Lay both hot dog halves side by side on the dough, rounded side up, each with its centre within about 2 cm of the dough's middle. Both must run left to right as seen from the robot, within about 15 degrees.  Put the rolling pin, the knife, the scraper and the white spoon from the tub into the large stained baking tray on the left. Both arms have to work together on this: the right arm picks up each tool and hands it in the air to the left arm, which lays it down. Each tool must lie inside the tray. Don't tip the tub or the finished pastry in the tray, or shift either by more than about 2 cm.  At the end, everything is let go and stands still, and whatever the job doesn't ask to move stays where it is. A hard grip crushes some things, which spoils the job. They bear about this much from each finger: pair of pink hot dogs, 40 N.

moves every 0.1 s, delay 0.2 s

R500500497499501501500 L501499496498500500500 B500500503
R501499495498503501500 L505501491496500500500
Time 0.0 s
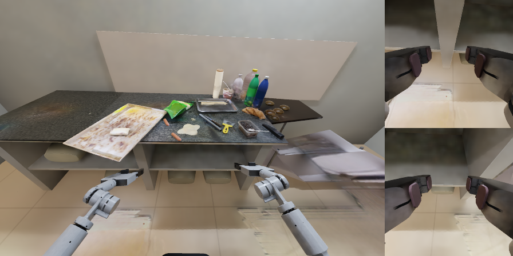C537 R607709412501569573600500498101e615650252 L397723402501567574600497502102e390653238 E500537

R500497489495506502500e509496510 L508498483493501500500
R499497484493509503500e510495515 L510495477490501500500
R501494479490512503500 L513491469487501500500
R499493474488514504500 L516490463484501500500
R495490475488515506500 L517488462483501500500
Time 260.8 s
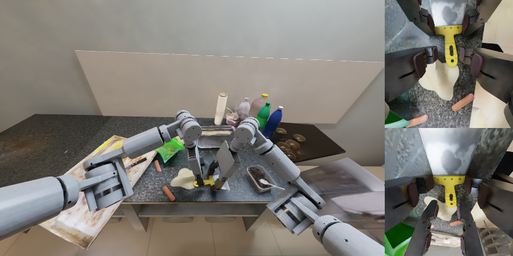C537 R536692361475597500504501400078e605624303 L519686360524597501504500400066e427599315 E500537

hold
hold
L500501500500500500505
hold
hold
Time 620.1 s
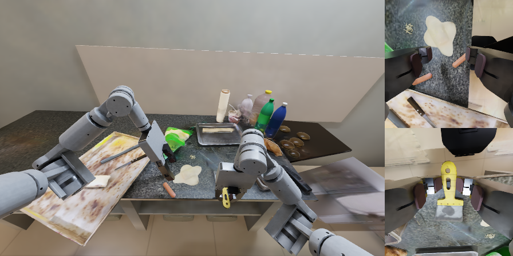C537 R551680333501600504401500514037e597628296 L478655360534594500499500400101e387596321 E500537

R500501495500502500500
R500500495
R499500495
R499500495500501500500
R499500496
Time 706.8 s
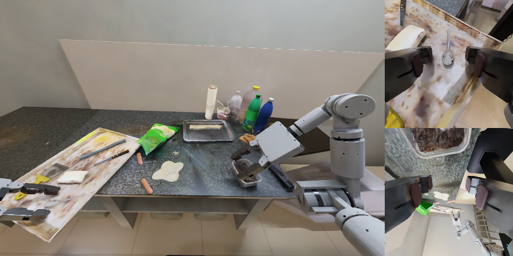C537 R563639354442582502499501400099e633613303 L341666323568569525535499406101e328618254 E500537

L495464501501501501500
L503466504500503502500
L520475513500507506500
L533483520500510510500
L542488524499511511500
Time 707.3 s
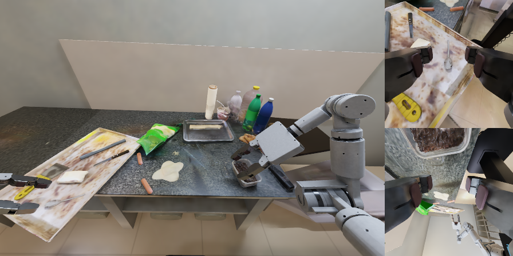C537 R563639354442582502499501400099e633613303 L342649324566572522531500405101e325611260 E500537

L545489526499512511500
L546489526499512511500
L546489525499512511500
L546489525500512510500
L546490525500512510500
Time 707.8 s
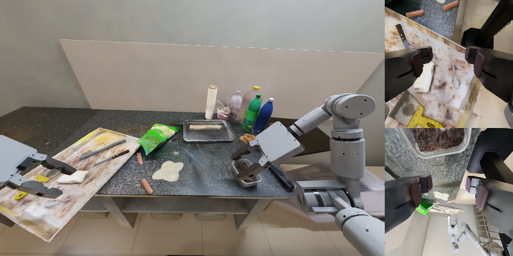C537 R563639354442582502499501400099e633613303 L365644337554584507510502401101e328606275 E500537

L548492522499512511500
L550495520499513512500
L549499515501515509500
L548501510502517506500
L546505505502518505500
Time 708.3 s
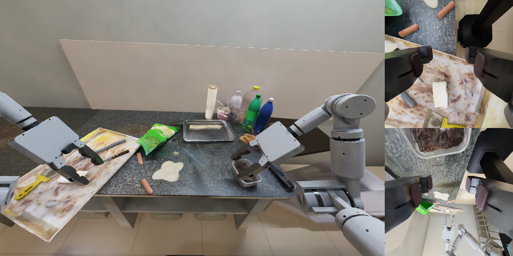C537 R563639354443582502499501400100e633613303 L391641348537593496487501401101e337597296 E500537

L546508503502518505500
L546511500502518505500
L545512497502518504500
L545513495502518504500
L545513496503517504500
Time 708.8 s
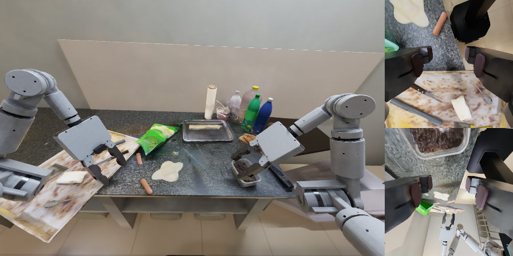C537 R563639354443582502499501400100e633613303 L414647348526596489456502410101e354596310 E500537

L545513496503517504500
L545513496502518504500
L542513496502517504500
L539512496502515504500
L528508497501510503500
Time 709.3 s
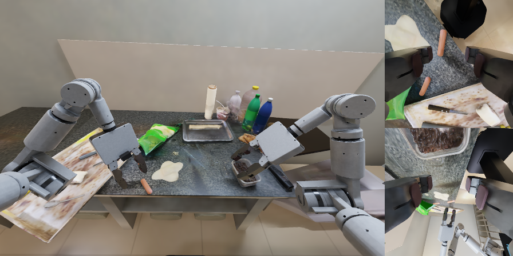C537 R563639354443582502499501400100e633613303 L437654346515598487430501428101e371596319 E500537

L518504498501507502500
L508501499501503501500
L502500499
hold
hold
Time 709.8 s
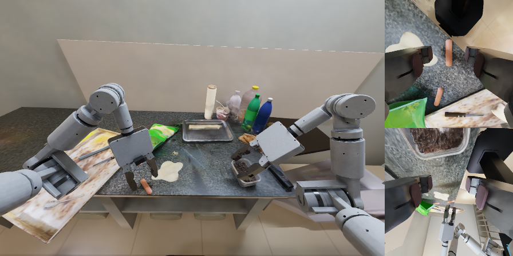C537 R563639354442582502499501400100e632613303 L445656345511599487422500437101e381596321 E500537

hold
L501506499499500500460
L502512497499500500460
L502522495499500499492
L502529495500500499484
L500524496
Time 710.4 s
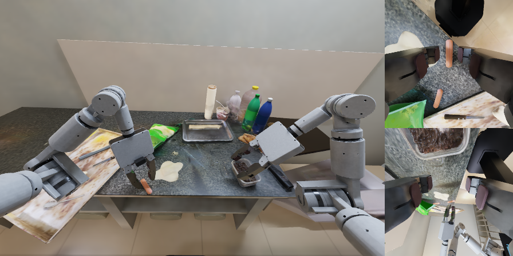C537 R563639354442582502499501400100e632613303 L447661344512598487423501437040e381598320 E500537

L500516498
L500511500
L500509500
L500505499
hold
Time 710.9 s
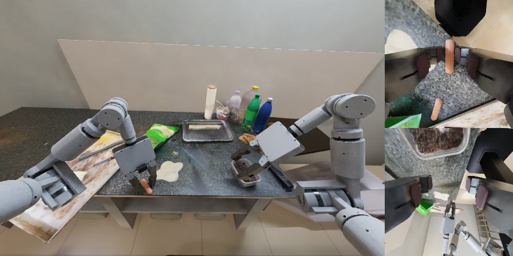C537 R563639354442582502499501400100e632613303 L447670344512598487423501436046e379604317 E500537

hold
hold
hold
hold
L499500500499500500506
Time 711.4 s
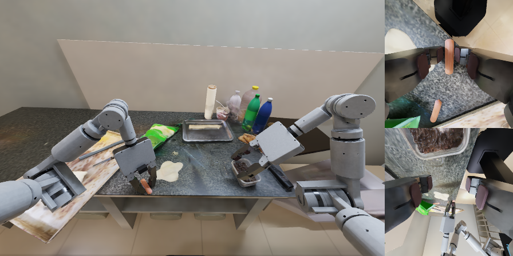C537 R563639354442582502499501400100e632613303 L447670343512598487423501436041e379604317 E500537

hold
hold
L500500500500500500506
hold
hold
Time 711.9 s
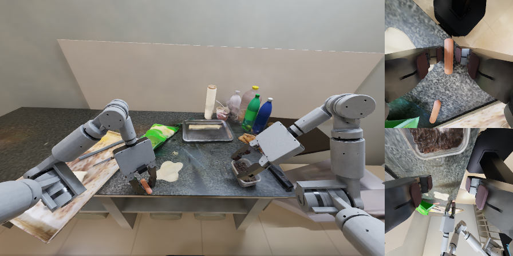C537 R563639354442582502499501400100e632613303 L446671343511598486423500436044e379604317 E500537

L500499500500500500507
hold
hold
L500500500500500500507
hold
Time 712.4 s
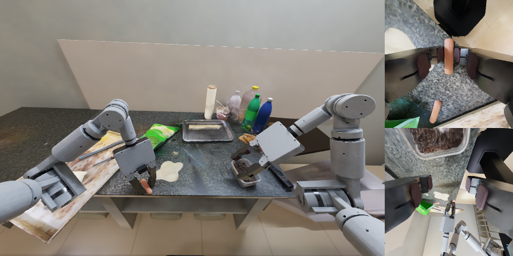C537 R563639354442582502499501400100e632613303 L446671343512598486423500437046e379604317 E500537

hold
L500499500500500500506
L500501500500500500474
L500503500500500500474
L500503500
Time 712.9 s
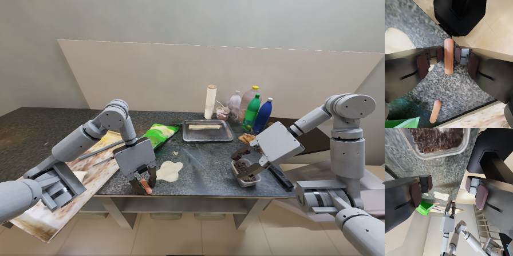C537 R563639354442582502499501400100e632613303 L446671343512598486423500436018e379604317 E500537

L500503500
hold
hold
hold
hold
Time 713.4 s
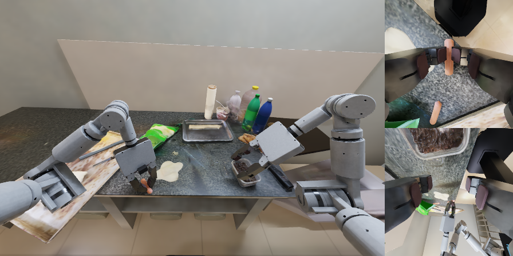C537 R563639354442582502499501400100e632613303 L447671344512598486423501436017e379604317 E500537

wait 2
L500494500
L500489501
L501482504
L502477506
L507479511501494500500
L512483515500489500500
L521490522500482500500
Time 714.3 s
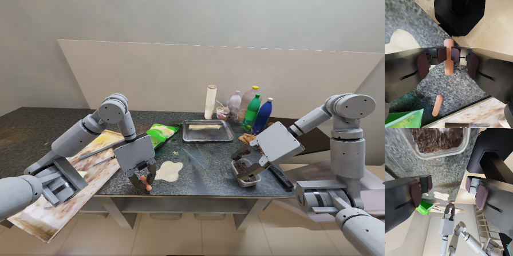C537 R563639354442582502499501400100e632613303 L447664346512598487425500434017e382600320 E500537

L528494529500475501500
L531496531500474500500
L531496532501474500500
L531496532500473500500
L531496531500474500500
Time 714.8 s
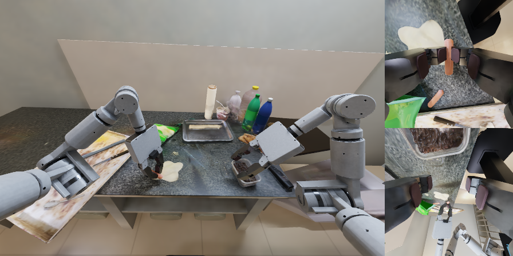C537 R563639354442582502499501400100e632613303 L461661361515599493460500408017e392595323 E500537

L525499525500478500500
L519502518500481500500
L512505511500489500500
L507507506500497500500
L503509503
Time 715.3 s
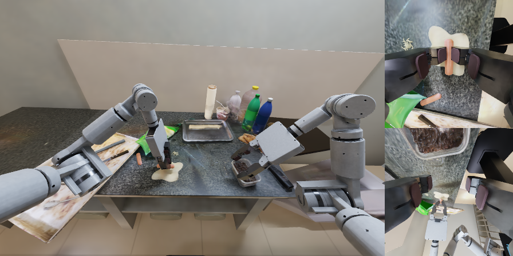C537 R563639354442582502499501400100e632613303 L473661373517599500497500400017e402592324 E500537

L502510502
L501511500
L500511500
L500510500e494501500
L500509499e493500501
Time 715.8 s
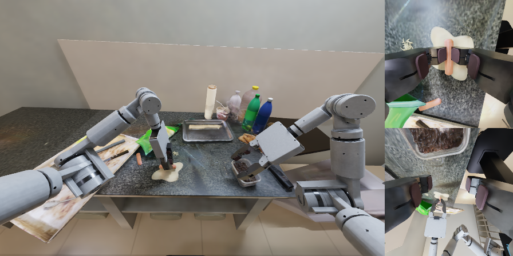C537 R563639354442582502499501400100e632613303 L474666374517598500497500400017e403594323 E500537

L498505500
hold
hold
hold
L501501502
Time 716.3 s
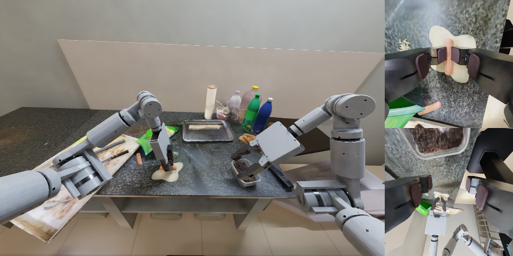C537 R563639354442582502499501400100e632613303 L474668374517599500497501400017e402594323 E500537

L502502505
L501501504
hold
hold
hold
L500500500500500500540
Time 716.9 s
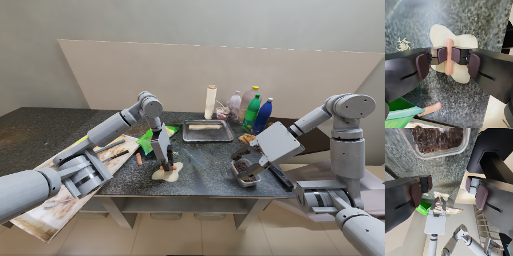C537 R563639354442582502499501400100e632613303 L474669375517599499498500400017e402594323 E500537

L500500500500500500540
L500499500500500500540
L500499500500500500540
L500499500500500500531
L500500499500500500514
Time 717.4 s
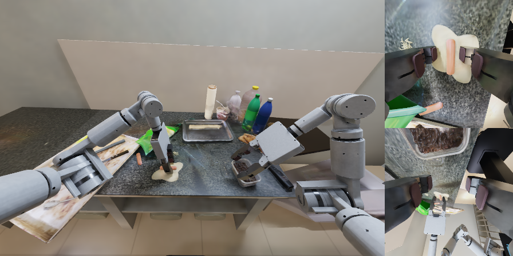C537 R563639354442582502499501400100e632613303 L474669376517599501498501400086e402593324 E500537

hold
hold
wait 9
L500494500
L500489500
L499479500
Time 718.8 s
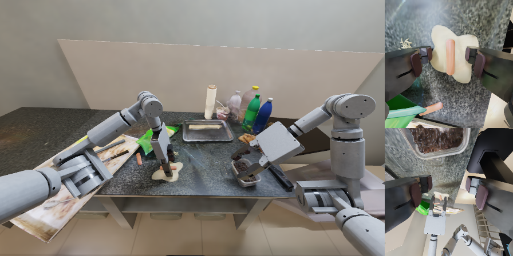C537 R563639354442582502499501400100e632613303 L474669375517599500497500400101e402592324 E500537

L498470501
L493473501501492500500
L489480500501485500500
L481487498501476499500
L475491498501467499500
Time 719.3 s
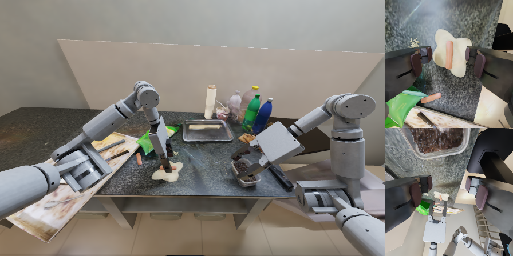C537 R563639354442582502499501400100e632613303 L472657375517599502508501400101e401591324 E500537

L471494497501464498500
L471494496501464498500
L470496498500464499500
L472496499501464499500
L471497502503464498500
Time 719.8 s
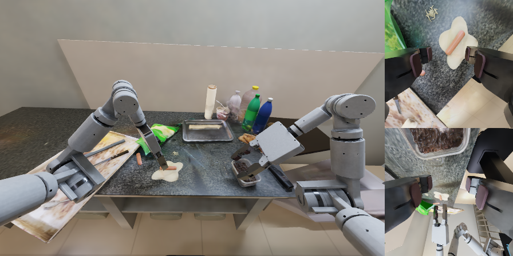C537 R563639354442582502499501400100e632613303 L456653374513598514569501427101e396601320 E500537

L471498503503464498500
L469500506506465499500
L469501510509465500500
L470504511509466500500
L471504513508467499500
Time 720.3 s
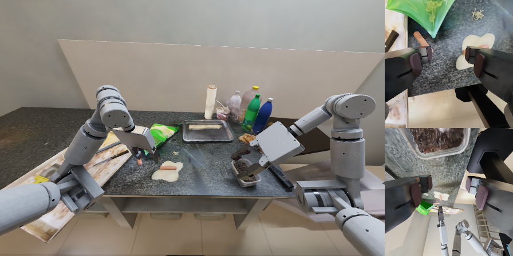C537 R563639354442582502499501400100e632613303 L439652378501595530599503489101e397610316 E500537

L476504511507472499500
L480503509506477500500
L487502506503485500500
L492501503502492500500
L497500502501496500500
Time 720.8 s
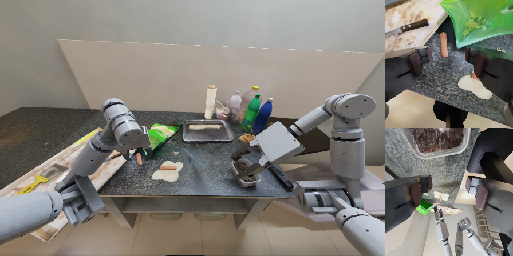C537 R563639354442582502499501400100e632613303 L427653384486591538594500535101e400616312 E500537

hold
hold
hold
hold
L499500499499502500460
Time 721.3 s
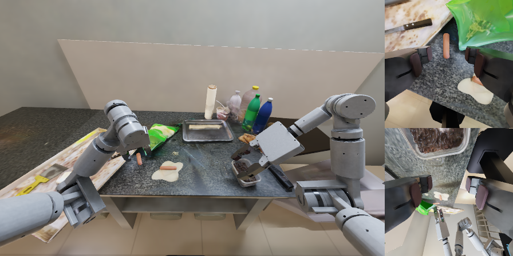C537 R563639354442582502499501400100e632613303 L426654384484591538592500539101e400616312 E500537

L499501497498503499460
L498503495495507498495
L497505494492510497484
L495507495492509498507
L495509496493508498500
L495515501497504499500
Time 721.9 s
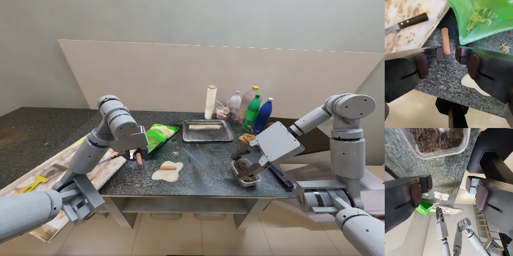C537 R563639354442582502499501400100e632613303 L425656381491595530597500526043e397616312 E500537

L496520506500500500506
L497522506
L497521506
L498516504499500500506e503509493
L498511503e505507494
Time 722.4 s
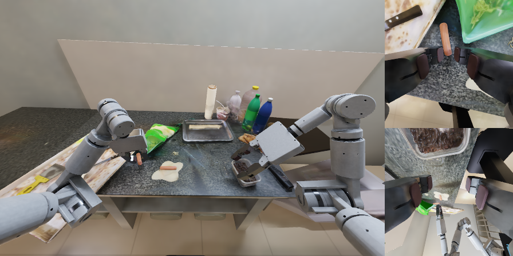C537 R563639354442582502499501400100e632613303 L424665384494596528597500523046e394618310 E500537

L500509502
L500508502500501500507
L499504501
hold
L500500500500500500506
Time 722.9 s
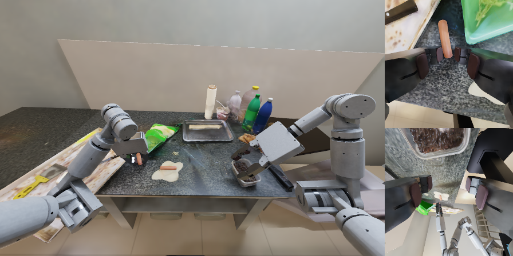C537 R563639354442582502499501400100e632613303 L424670385494596527598500522040e394620308 E500537

hold
hold
L500499500500500500507
hold
hold
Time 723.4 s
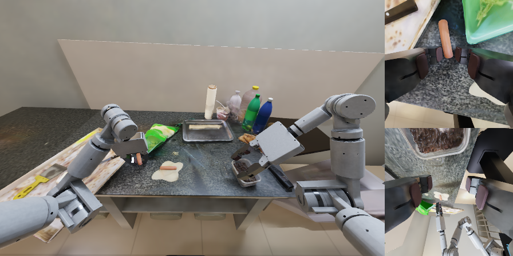C537 R563639354442582502499501400100e632613303 L424670385494596527598500522045e394620308 E500537

L500500500500500500506
hold
hold
L500499500500500500506
hold
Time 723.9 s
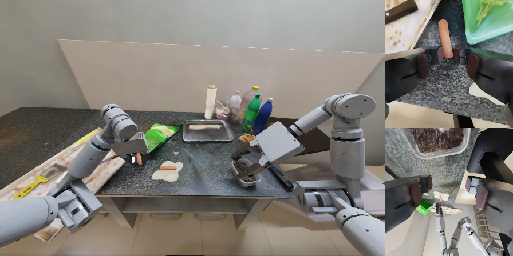C537 R563639354442582502499501400100e632613303 L424670385494596527598500522046e394620308 E500537

hold
L500500500500500500505
hold
hold
hold
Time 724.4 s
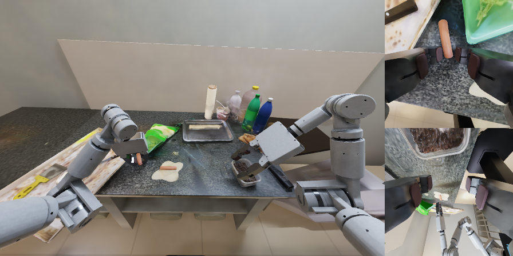C537 R563639354442582502499501400100e632613303 L424670385494596527598500522040e394620308 E500537

hold
hold
hold
hold
hold
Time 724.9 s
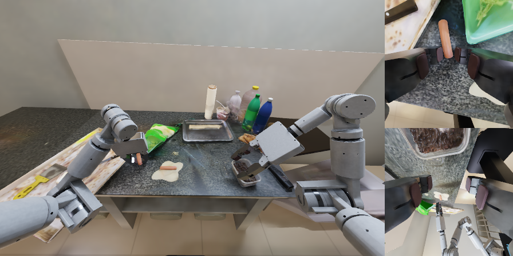C537 R563639354442582502499501400100e632613303 L424670385494596527598500522046e394620308 E500537

hold
hold
hold
hold
hold
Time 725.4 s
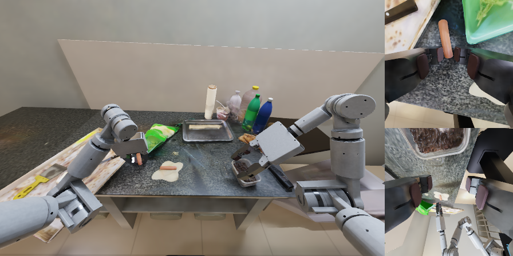C537 R563639354442582502499501400100e632613303 L424670385494596527598500522043e394620308 E500537

hold
hold
hold
hold
hold
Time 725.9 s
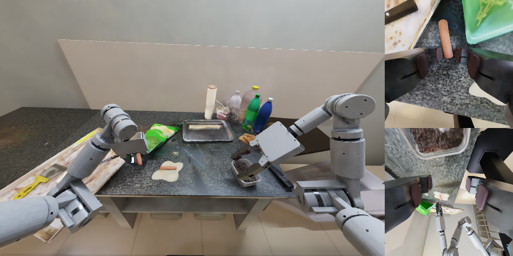C537 R563639354442582502499501400100e632613303 L424670385494596527598500522041e394620308 E500537

L500500500500500500505
hold
hold
L500500500500500500507
hold
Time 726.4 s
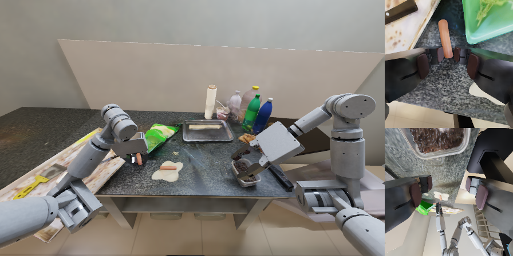C537 R563639354442582502499501400100e632613303 L424670385494596527598500522046e394620308 E500537

hold
L500499500500500500506
hold
hold
L500500500500500500506
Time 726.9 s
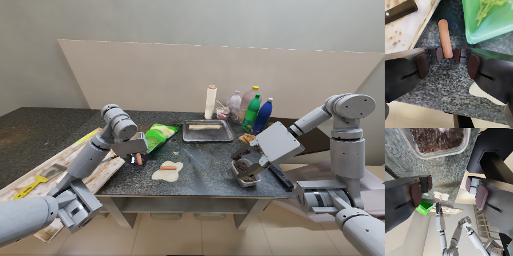C537 R563639354442582502499501400100e632613303 L424670385494596527598500522039e394620308 E500537

hold
hold
L500499500500500500506
hold
hold
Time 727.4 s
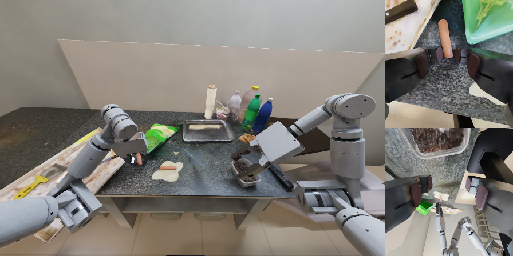C537 R563639354442582502499501400100e632613303 L424670385494596527598500522046e394621308 E500537

L500500500500500500505
hold
hold
L500499500500500500505
hold
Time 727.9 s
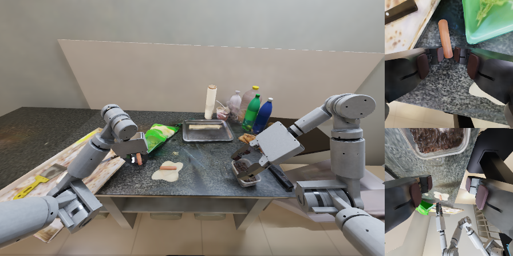C537 R563639354442582502499501400100e632613303 L424670385494596527598500522045e394621308 E500537

hold
hold
hold
hold
hold
